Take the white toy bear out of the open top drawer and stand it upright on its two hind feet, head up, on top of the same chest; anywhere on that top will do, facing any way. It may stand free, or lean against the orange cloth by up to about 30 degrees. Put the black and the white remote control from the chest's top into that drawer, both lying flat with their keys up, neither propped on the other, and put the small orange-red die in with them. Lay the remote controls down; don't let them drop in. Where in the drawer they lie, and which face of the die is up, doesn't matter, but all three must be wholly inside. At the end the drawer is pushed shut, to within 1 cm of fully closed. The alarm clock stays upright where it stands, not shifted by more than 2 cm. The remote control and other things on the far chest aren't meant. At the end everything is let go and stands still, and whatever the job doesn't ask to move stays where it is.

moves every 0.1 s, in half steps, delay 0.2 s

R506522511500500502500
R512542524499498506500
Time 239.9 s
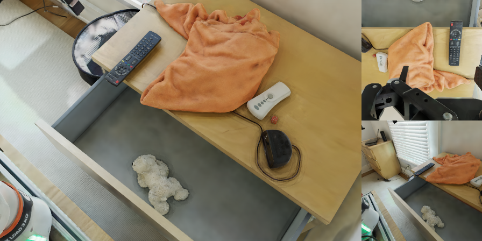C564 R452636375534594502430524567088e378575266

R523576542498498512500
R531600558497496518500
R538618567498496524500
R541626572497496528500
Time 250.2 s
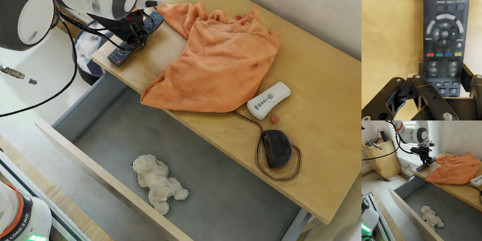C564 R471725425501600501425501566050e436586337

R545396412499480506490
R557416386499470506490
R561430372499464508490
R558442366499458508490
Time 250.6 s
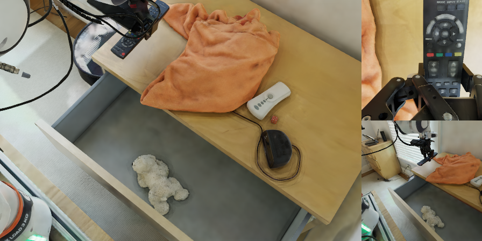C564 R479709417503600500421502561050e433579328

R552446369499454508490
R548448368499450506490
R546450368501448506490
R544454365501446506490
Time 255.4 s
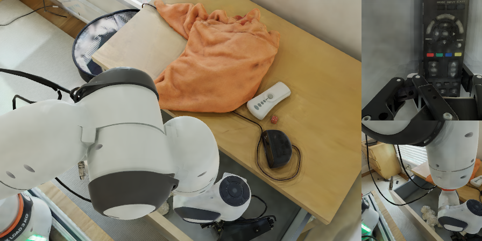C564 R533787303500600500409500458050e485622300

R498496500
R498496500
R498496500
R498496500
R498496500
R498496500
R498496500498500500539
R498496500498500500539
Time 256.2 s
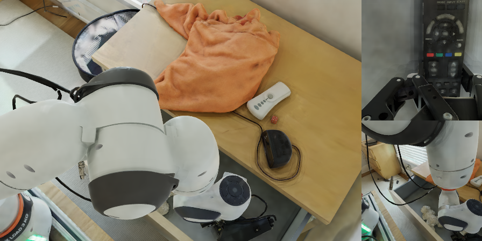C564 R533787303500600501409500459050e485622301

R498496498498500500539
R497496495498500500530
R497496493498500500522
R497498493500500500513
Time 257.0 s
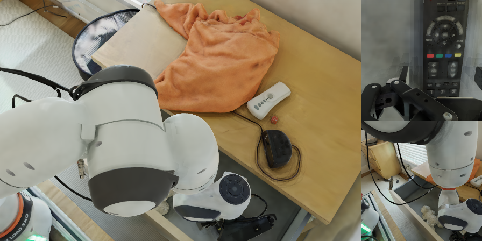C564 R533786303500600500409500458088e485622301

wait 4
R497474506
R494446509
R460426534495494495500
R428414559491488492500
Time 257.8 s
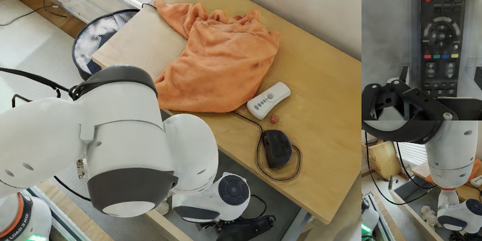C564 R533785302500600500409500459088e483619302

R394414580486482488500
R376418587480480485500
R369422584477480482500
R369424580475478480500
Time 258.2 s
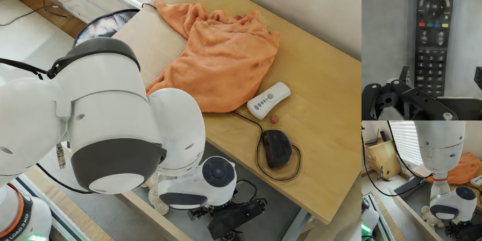C564 R523774312506600496413503451088e476610312

R372428574477480478500
R377432571477480478500
R377442569481482479500
R379452569481484479500
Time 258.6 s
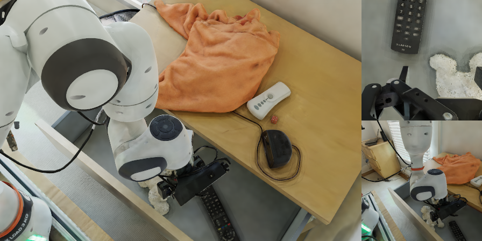C564 R500765326517597485421504438088e455603338

R386458577487488482500
R393460584490492484500
R416460578496498489500
R432462568499502494500
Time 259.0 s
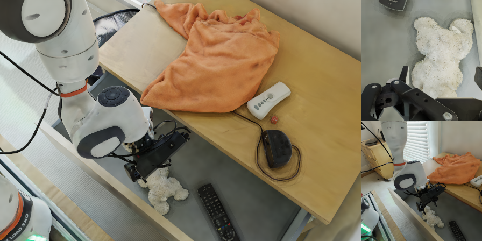C564 R483761336526595480427505432088e434600352

R464468545
R490476527502506498500
R506484513502508500500
R511488508502508500500
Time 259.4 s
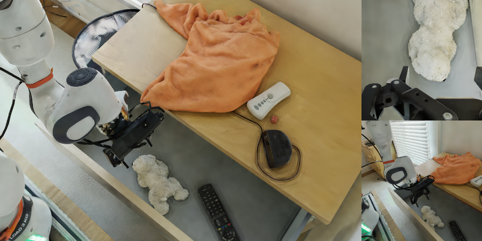C564 R473757343529593479429506430088e416599356

R510492512504506501500
R506492515504506501500
R504494515
R502496512
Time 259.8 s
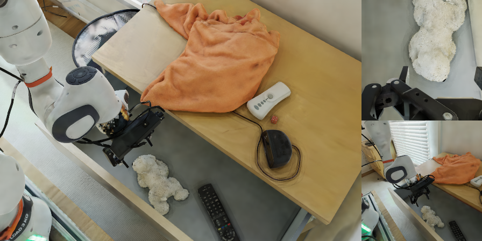C564 R474756343529593479428507431088e415598356

R502498511
R503502507
R502502502
hold
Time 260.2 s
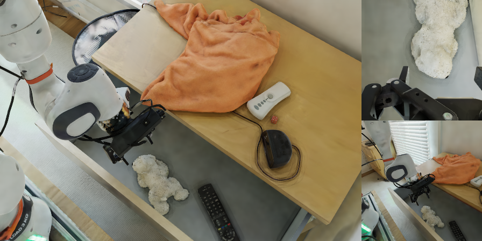C564 R474755345528594480427507433088e415597355

R502504498
R502504498
R502504498
R502504498
R502504498
R502504498
R502504498
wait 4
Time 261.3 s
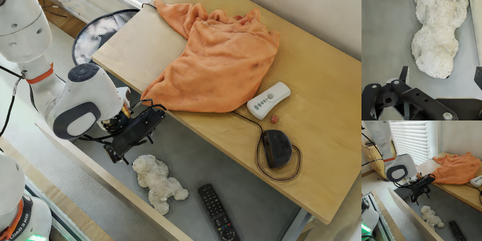C564 R474756344528594479427507433088e415597355

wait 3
R498524500
R498552502
R500584502500498500500
R506608501
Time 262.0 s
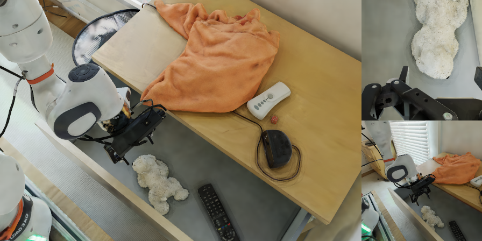C564 R474757345528594479426507433088e417600357

R511610498
R512606498
R512590500
R510574504
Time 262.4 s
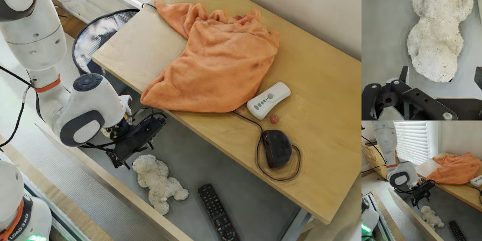C564 R474770344528594478426506433088e423610362

R507558505
R505548507
R503538507
R501532506
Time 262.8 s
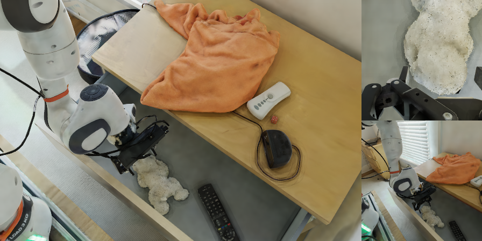C564 R476779343528593478426506433088e426620365

R499522506
R497514506
R497510506
R497506506
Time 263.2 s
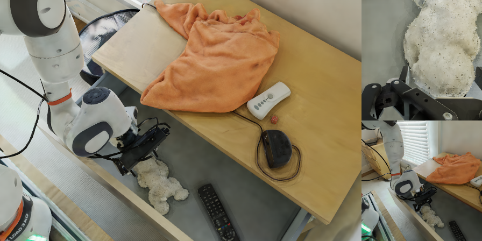C564 R476783344529593478426507433088e428624366

R498504502
hold
hold
hold
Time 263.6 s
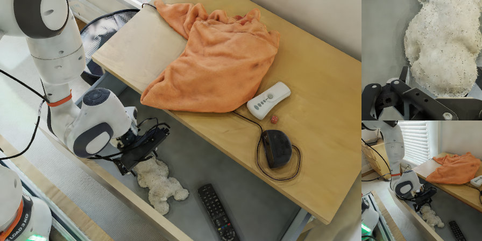C564 R476783344528594479427507432088e429624366

hold
hold
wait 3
R498498500500498500460
R498498500500498500460
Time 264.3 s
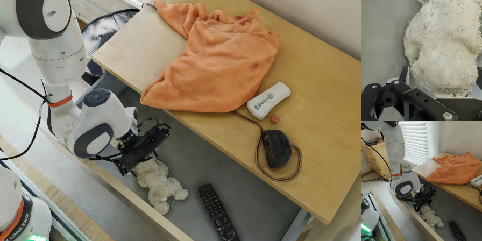C564 R476783344528594479427507432088e430624366

R498498498500498500460
R498498498500498500460
R498500498498500500460
R498500498498500500460
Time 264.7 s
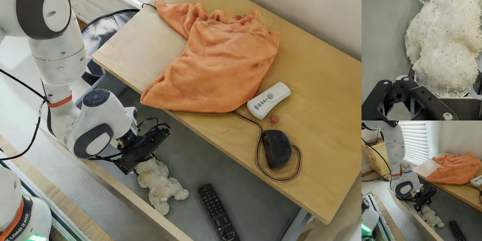C564 R476783344528594480427507432071e430624366

R498500500498500500460
hold
hold
hold
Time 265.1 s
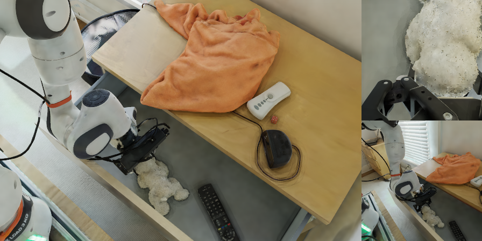C564 R476783344528594480428507431071e429624366

hold
R500472500500502502490
R498444502
R502400502507502505490
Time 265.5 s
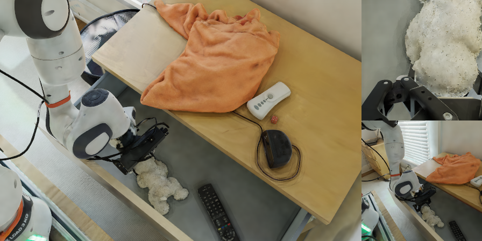C564 R476783344529594480428507431071e429623366

R505360505513500510490
R516334503517500517490
R527322496519498521490
R540318490522498524490
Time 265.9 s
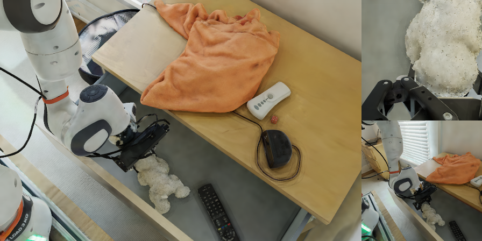C564 R478769345527595483427509432071e430609357

R547318485524498524490
R549320486526496525490
R551322488529494523490
R550322492529492521490
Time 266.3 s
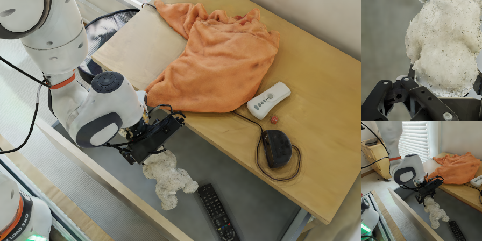C564 R486748343517598491425507434071e435586335

R549322496531492521490
R546320502531492519490
R543320509531492519490
R537320522532492517490
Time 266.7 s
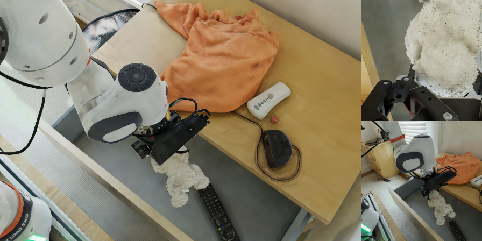C564 R493729341506600502425506435071e431573313

R529322533534492518490
R517328543534494518490
R508332550534494518490
R496340562533494520490
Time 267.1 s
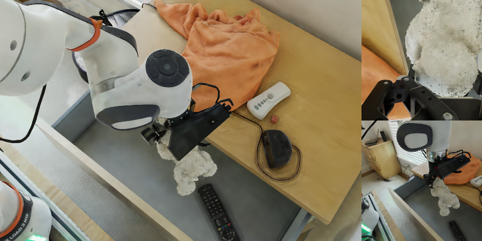C564 R497705345495599516425507435071e420566297

R486346571531494519490
R474358583531494519490
R466366594532496517490
R457380604532496517490
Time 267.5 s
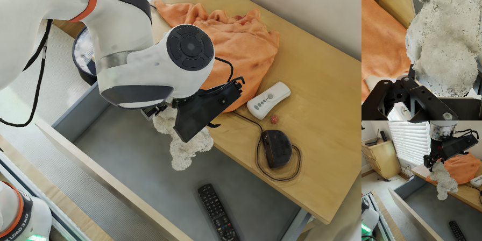C564 R495684355484594530424507435071e412565289

R452390610531498519490
R448402617531498519490
R448410621529500519460
R448422629527500519460
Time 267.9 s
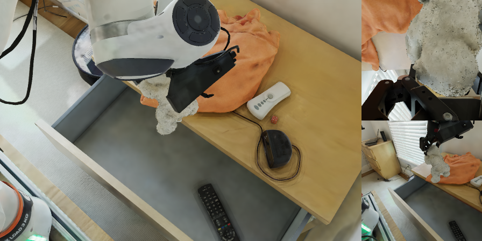C564 R486669371474586543425509435069e409565286

R450432634527500519460
R455450641525500518490
R460468645523500518490
R472498649521500518490
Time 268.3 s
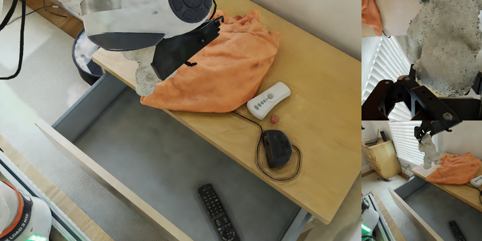C564 R476660389465576554424511436069e410565288

R483522651520500515490
R501560640520500513490
R515590630521500509490
R528618602519500507490
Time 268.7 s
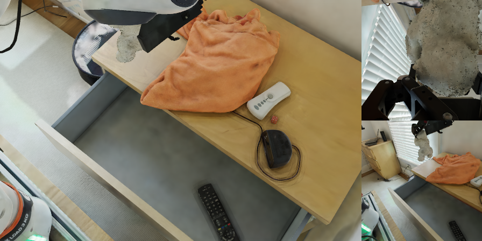C564 R468660409456566561423508437069e416566297

R536634579517500505490
R536618553512500500490
R535598536509500497490
R530554525507500495490
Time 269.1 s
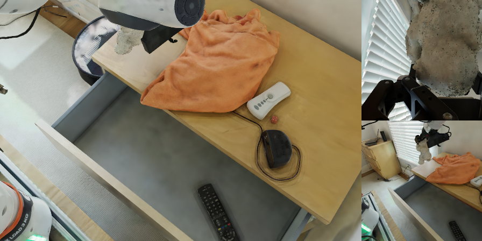C564 R468678420452558566422507437069e425570312

R527520521507502495490
R526498516507502495490
R522490514507502493490
R520490511507502495490
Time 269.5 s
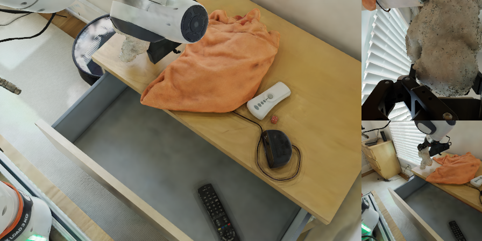C564 R469686422452558566423507437069e429573319

R519492509507502495490
R517496507505502495490
R513500504
R508502501
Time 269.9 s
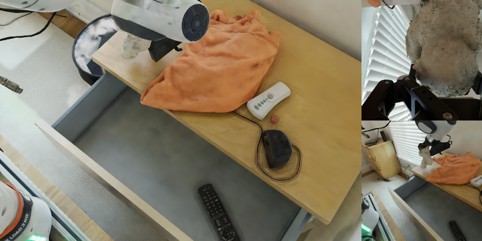C564 R470684423453557567422510438069e430573319

R504504503
hold
hold
hold
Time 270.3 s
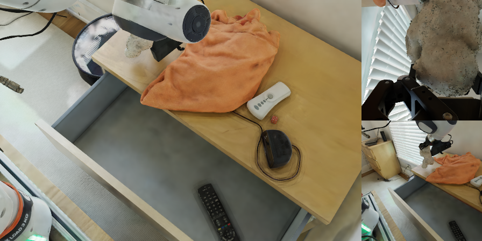C564 R471684424454557568422511438069e430573319

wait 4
R502510500498500502490
R502522502495500503490
R504528503
R503532505
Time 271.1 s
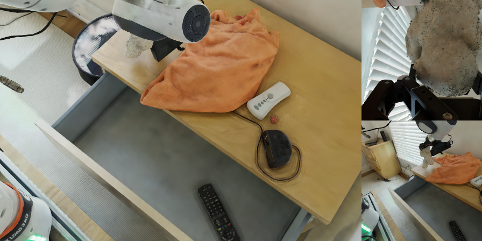C564 R471686424454557568422510438069e431574320

R501528504
R501522504
R500514502
R500506502
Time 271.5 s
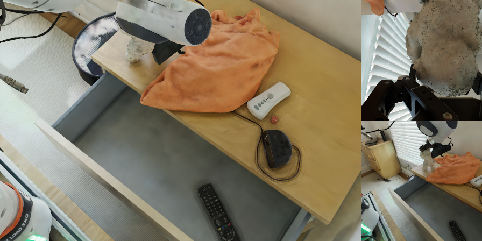C564 R472690424453558567422509438069e432575322

hold
hold
hold
R500502500500500500519
R500502500500500500519
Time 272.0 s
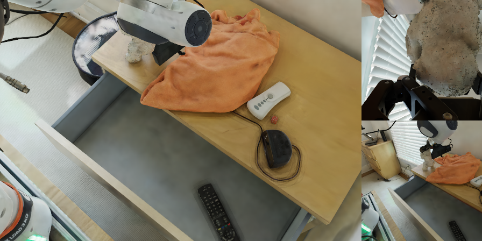C564 R472691424453558567422509438069e432576323

R500502498500500500519
R500502498500500500512
hold
hold
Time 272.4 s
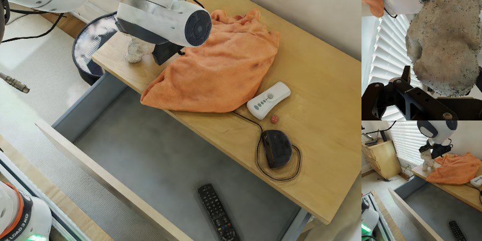C564 R472691424453558567422509438088e432576323

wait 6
R498484500
R496468497
R494446497
R493426493
R492398487
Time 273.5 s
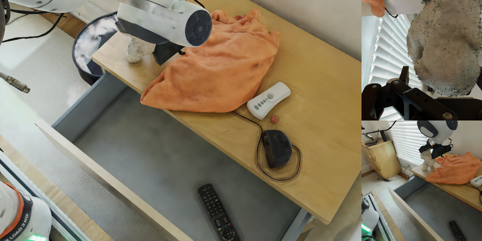C564 R472689425453557567422510438088e432575321

R492380476
R512372453495498503500
R531370432493498505500
R557390410485512508500
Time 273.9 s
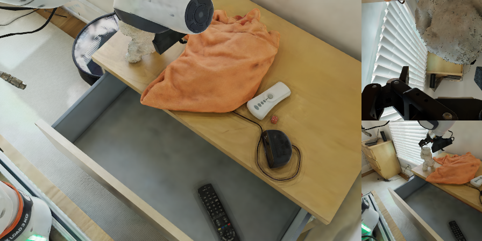C564 R474676425455557568422511439088e428572316

R578412397476524508500
R580438398470532511500
R577456401468536511500
R571474410466540513500
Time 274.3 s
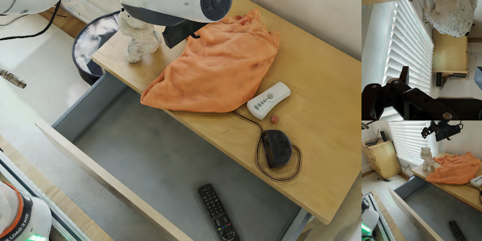C564 R486661414461561569416507446088e425569307

R572486417466542511500
R571498423466542511500
R573504427466542511500
R574512433464544510500
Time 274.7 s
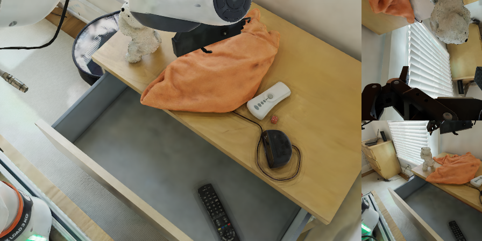C564 R499659402472569566407496464088e423567302

R575516437464544508500
R574524445464544508500
R575530449466544509500
R578540456466544511500
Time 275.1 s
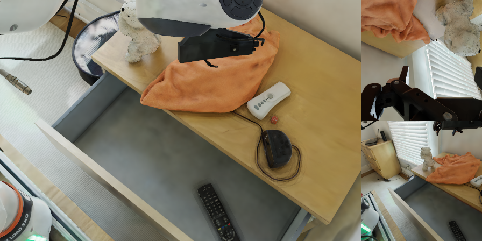C564 R510661394483578560402489486088e423567301

R582546459464544510500
R585550463464546510500
R586552468464546508500
R588554472464546508500
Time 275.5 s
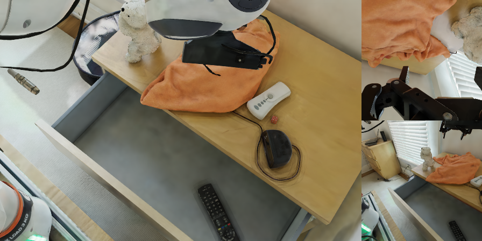C564 R520666388491586550402484510088e426569304

R588556472464546508500
R590556472464546508500
R593556475464546508500
R597558475463546506500
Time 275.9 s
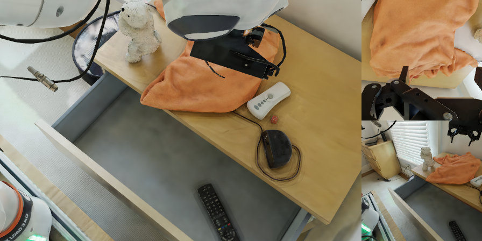C564 R531674384497592538407484533088e433572310

R599558478463546506500
R603560476463546506500
R605562477462546508500
R612562474462544510500
